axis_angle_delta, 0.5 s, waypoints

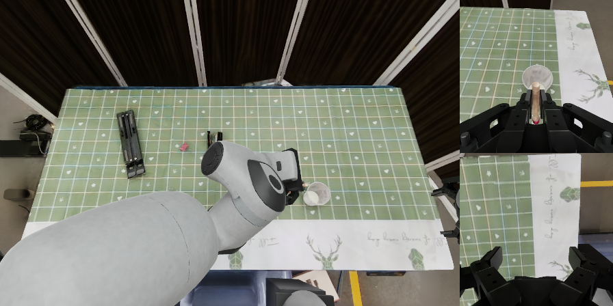R 280 -534 245, 0 0 -100, -100 1 0, 85. L 353 -208 183, 5 -69 -73, -100 -8 1, 10. Camera 177 -26 860, 36 2 -93, 4 -100 0

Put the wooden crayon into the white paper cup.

right position: 0.0 0.0 0.0; rotation: -0.78 0.48 0.40 0.4
left position: 0.3 -1.9 1.3; rotation: -0.78 -0.18 -0.61 2.9; gripper: 0.0
